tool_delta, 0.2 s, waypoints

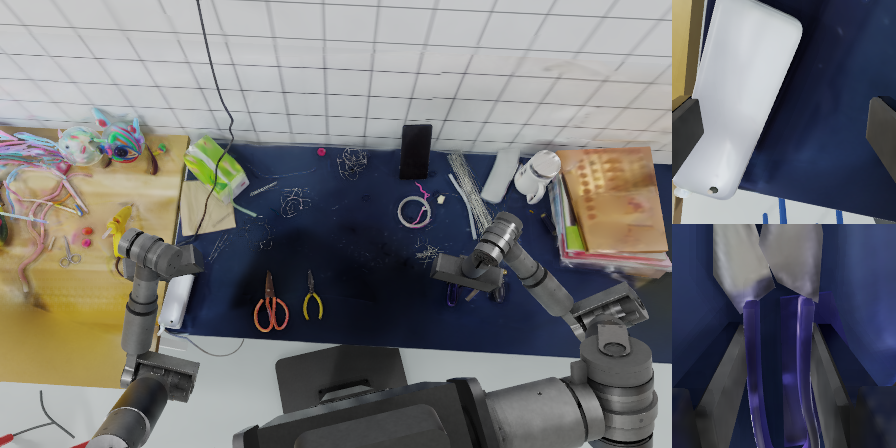R 309 1274 240, 0 100 -1, 97 0 -26, 20. L -378 1185 241, 0 100 0, 98 0 21, 61. Camera 1287, 0 95 30, 100 0 0

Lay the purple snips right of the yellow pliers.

R500500495500500500480 L500500500500500500499
